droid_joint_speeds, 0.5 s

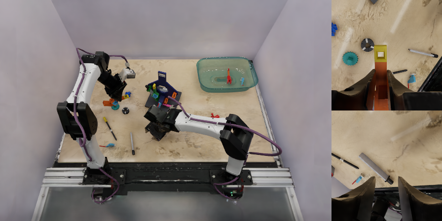R joints 61 104 76 -38 7 100, 194 84 86, 28 29 -92, -58 -71 -40, 40. L joints -2 109 106 -82 28 56, 352 239 172, 3 -47 -88, -86 -46 21, 18. Camera -155 12 954, 48 0 -87, 0 -100 0

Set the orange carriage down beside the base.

[0.01, -0.05, -0.09, 0.06, -0.07, 0.08, 0.53, -0.03, -0.06, -0.57, 0.18, 0.36, -0.10, 1.00]
